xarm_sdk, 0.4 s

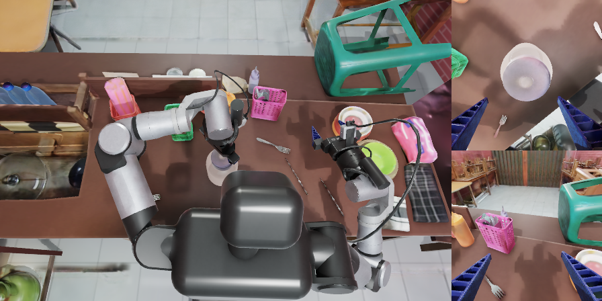R 437 -324 263, 92 25 -29, 26 -97 0, 103. L 331 64 245, 4 -5 -100, -71 -70 1, 103. Camera -18 41 1144, 37 0 -93, 2 -100 1
right.set_servo_cartesian([436.7, -323.5, 263.2, 179.3, -73.0, 15.6])
right.set_gripper_position(850)
left.set_servo_cartesian([330.6, 63.7, 245.0, 179.5, -3.7, -45.5])
left.set_gripper_position(850)

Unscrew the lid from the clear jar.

left.set_servo_cartesian([331.8, 57.1, 244.2, 180.0, -2.3, -44.3])
